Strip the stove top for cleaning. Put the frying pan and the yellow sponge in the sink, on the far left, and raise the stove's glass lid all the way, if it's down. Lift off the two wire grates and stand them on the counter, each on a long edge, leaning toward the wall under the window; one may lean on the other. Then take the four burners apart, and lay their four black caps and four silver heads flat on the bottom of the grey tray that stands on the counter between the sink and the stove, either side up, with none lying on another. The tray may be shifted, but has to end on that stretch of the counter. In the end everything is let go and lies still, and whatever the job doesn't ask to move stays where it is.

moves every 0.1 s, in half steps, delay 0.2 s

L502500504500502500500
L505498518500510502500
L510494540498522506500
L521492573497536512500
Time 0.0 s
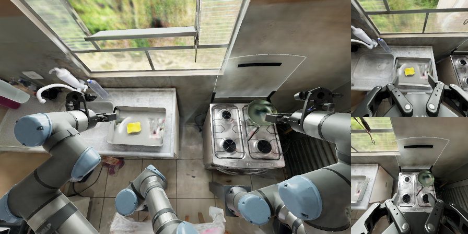C568 R596637301501587549600501495087 L413638309498588548600502500088

L535492606497550516500
L556496641497566520500
L584506674499580524500
L621520704501592528500
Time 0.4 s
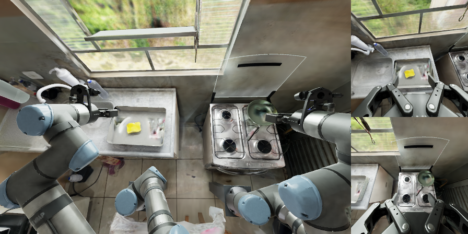C568 R596637301501587549600501495087 L415637316501588547599506487088

L666538728501602530500
L644536681501580524500
L688556688503586526500
L646544635503564518500
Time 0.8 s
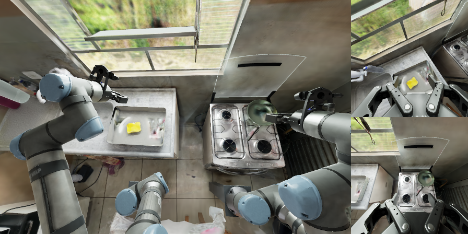C568 R596637301501587549600501495087 L427639339509589545587515453088

L702568651505576522500
L661554611505558516500
L730584630507574520500
L684568596505558516500
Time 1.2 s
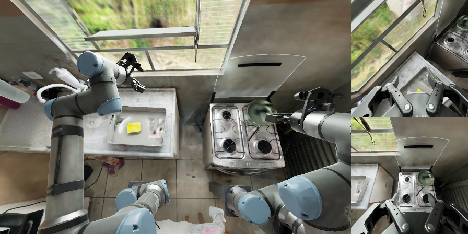C568 R596637301501587549600501495087 L447645358514590542566523429088

L762602606507576520500
L709582575505558516500
L789620573509576520500
L728596550507558516500
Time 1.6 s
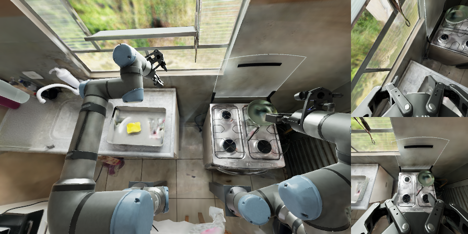C568 R596637301501587549600501495087 L472655372519590540542529414088

L807634538511574519500
L739606521509558514500
L814646496511572519500
L745614489509556514500
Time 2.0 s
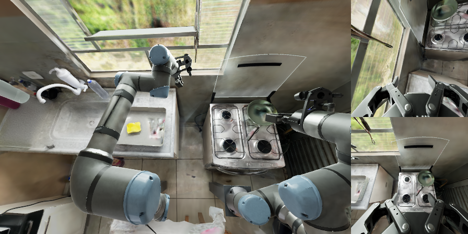C568 R596637301501587549600501495087 L503668379523590537514534407088

L683586486508542510500
L740620459509554512500
L686594464508542508500
L770642426511560513500
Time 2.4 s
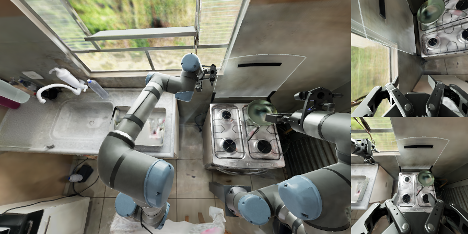C568 R596637301501587549600501495087 L533682379526590534490538408088

L713614435510548510500
L769652394513560513500
L704618413510546510500
L744648375512556511500
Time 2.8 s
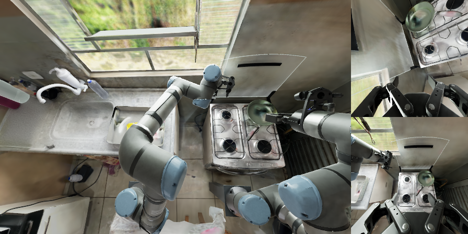C568 R596637301501587549600501495087 L560696372529590532469540414088

L683614400510542508500
L708638365512550509500
L655604395508538506500
L670620369510544508500
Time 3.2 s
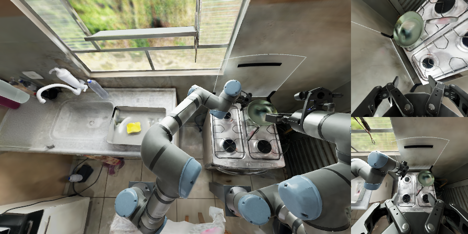C568 R596637301501587549600501495087 L586712360531590529450542424088

L666624359510544508500
L656620359510542506500
L625600379508534504500
L586568416506524502500
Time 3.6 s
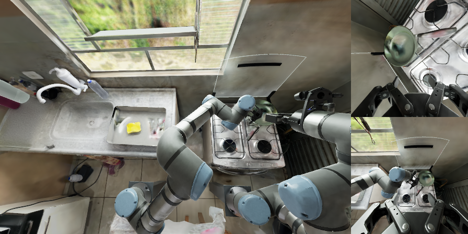C568 R596637301501587549600501495087 L607726345533590527436543436088

L550542448504514502500
L527522473502508502500
L515510487
L508506492
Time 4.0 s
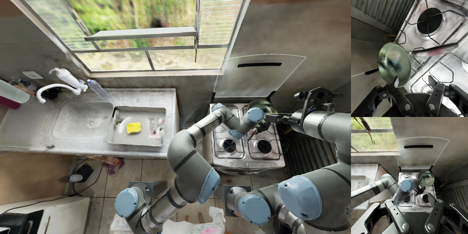C568 R596637301501587549600501495087 L619735333535590526428543445088

L504504496
L502502496
hold
hold
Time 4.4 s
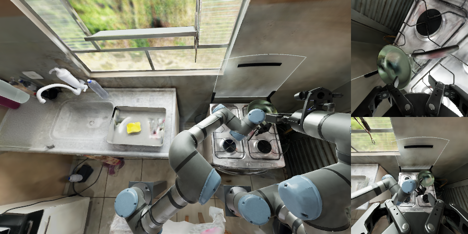C568 R596637301501587549600501495087 L620736332535590525428543446088

hold
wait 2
L504510504500500498460
L510520508500500498460
L512526509500500498460
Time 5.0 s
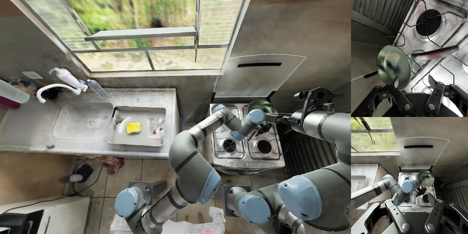C568 R596637301501587549600501495087 L620736332535590525427543446088

L517532513
L517534513500498500460
L517534513500498500463
L519536513500498500478
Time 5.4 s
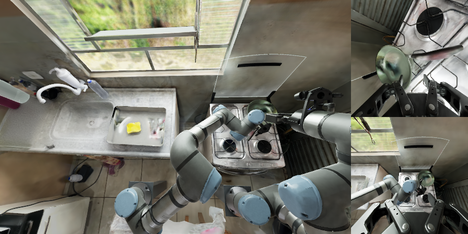C568 R596637301501587549600501495087 L621739333535590525427543447056

L520538511500500500479
L520536509500500500483
L520538511500500500493
L522538511
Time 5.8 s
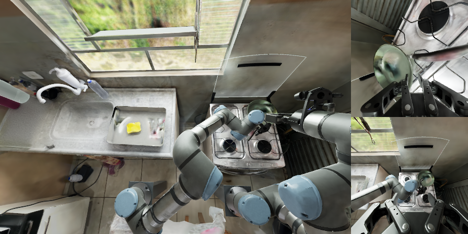C568 R596637301501587549600501495087 L623744334535590526428543446030

L518534509
L514526507
L508516504
L506510502500500500474
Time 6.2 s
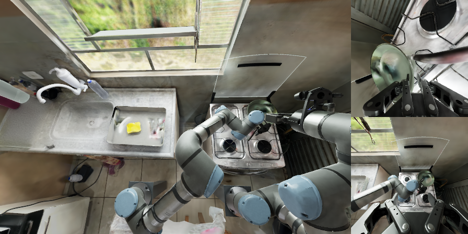C568 R596637301501587549600501495087 L626748336535590526428543446027

L502504502500500500474
L502502500500500500474
hold
L500502500500500500482
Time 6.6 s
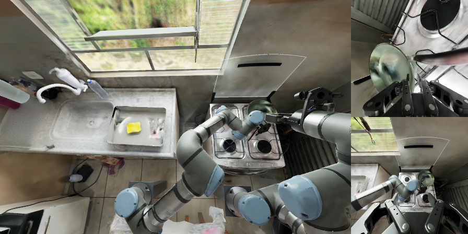C568 R596637301501587549600501495087 L626749336535590526428543446023

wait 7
L498476498
L496450498
L469420485500492500496
L443390473502486498496
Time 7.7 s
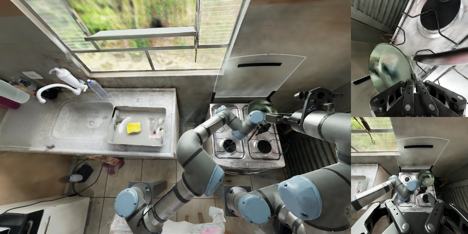C568 R596637301501587549600501495087 L626749336535590525428543446005

L412380458502478498496
L386380447502472498496
L371382440502468498496
L396410451500474498496
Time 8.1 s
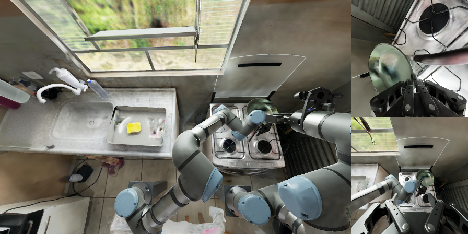C568 R596637301501587549600501495087 L621739333533590527430543443005

L392412451500474498496
L388410449500472498496
L378404447502470500496
L382408449502472500496
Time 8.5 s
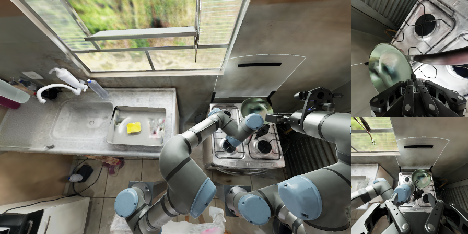C568 R596637301501587549600501495087 L607728326530590531438543435005

L390414451502474500496
L419438464502480500496
L447458478500488498496
L468474489500492498496
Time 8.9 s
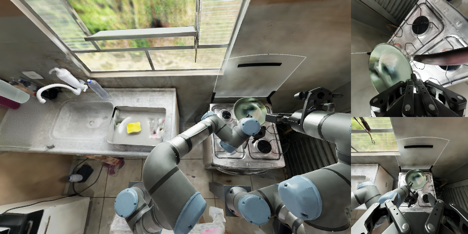C568 R596637301501587549600501495087 L594717320526590534445543428005

L484484495
L492488500
L496490502
L498492502
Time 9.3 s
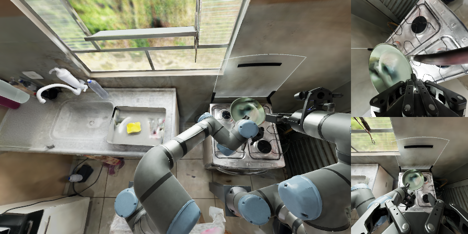C568 R596637301501587549600501495087 L589714317525590535448543426005

L498494502
hold
hold
hold
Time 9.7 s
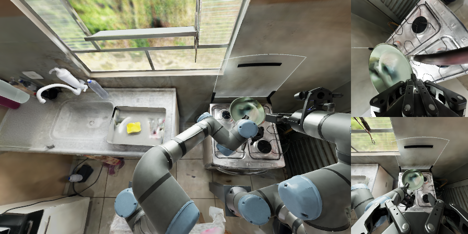C568 R596637301501587549600501495087 L588713318525590536449544426005

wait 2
L492498508
L461488530500494502496
L413470562500488502496
L352448598500478500496
L284428627500468500496
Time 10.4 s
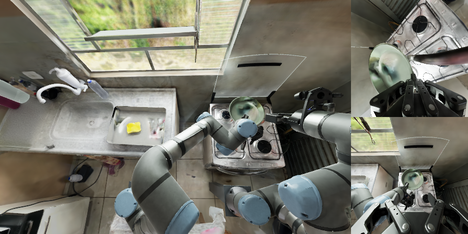C568 R596637301501587549600501495087 L587712319525590536450544426005

L313438604500472500496
L265428612498466500496
L320448576498474500496
L262438584498466500496
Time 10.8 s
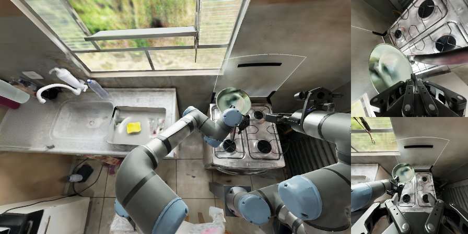C568 R596637301501587549600501495087 L566705332521590539458544421005

L200428581498458500496
L247442563500464502496
L194436549500456502496
L271456526500468500496
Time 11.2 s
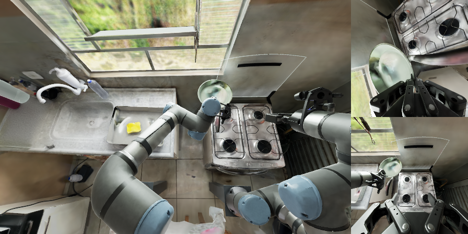C568 R596637301501587549600501495087 L538697343515590541469544415005

L219452510498458500496
L286466499498468500496
L233464478498458500496
L297476475500468500496
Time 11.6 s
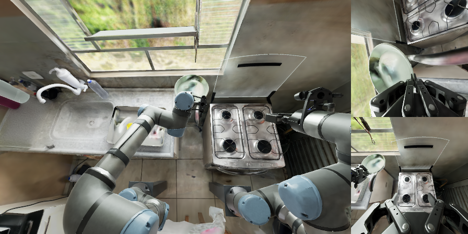C568 R596637301501587549600501495087 L506690348508590543483544412005

L248478449500458500496
L217484419500450500496
L269490426500458500496
L252498399498452500496
